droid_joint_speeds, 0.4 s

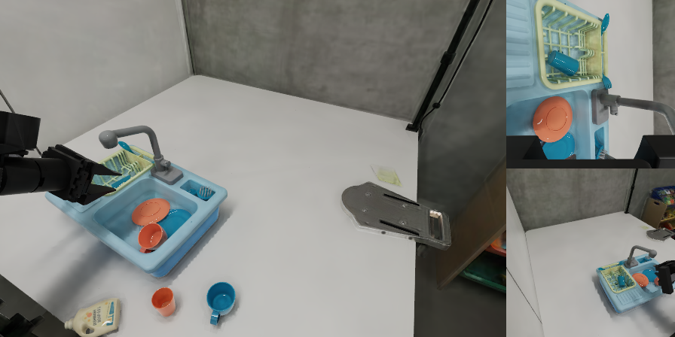R joints 13 104 50 14 0 -76, 457 58 198, 76 17 -63, 65 -10 75, 33. Camera 226 -376 576, 69 33 -65, 44 -90 1

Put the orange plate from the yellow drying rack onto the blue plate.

[0.00, 0.00, -0.01, 0.01, 0.00, -0.01, 0.54]
